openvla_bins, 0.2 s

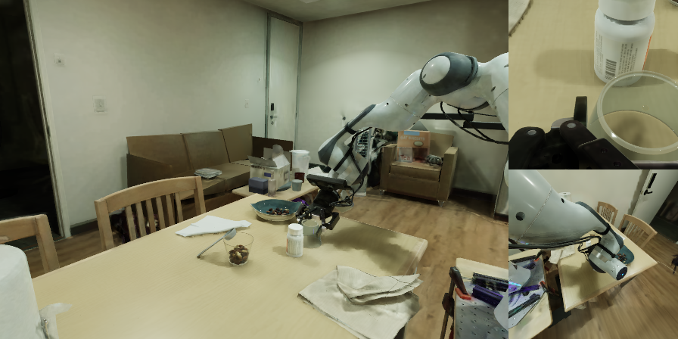R 174 201 957, -55 63 -55, -78 -16 60, 69. Camera 469, 1 -97 -24

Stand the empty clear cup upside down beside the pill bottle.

128 128 128 128 128 128 255
